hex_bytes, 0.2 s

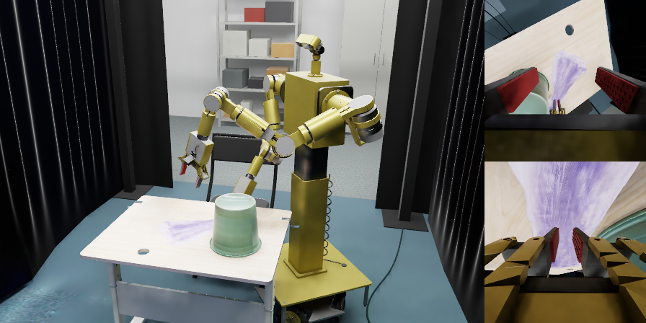R -59 925 1789, -46 83 -32, 50 -5 -86, 22. L -205 649 1562, -29 93 21, -70 -36 62, 81. Camera 959, 0 34 94, 100 0 0

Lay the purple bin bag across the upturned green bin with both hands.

8098047F0800800800FFF800800800800800800015
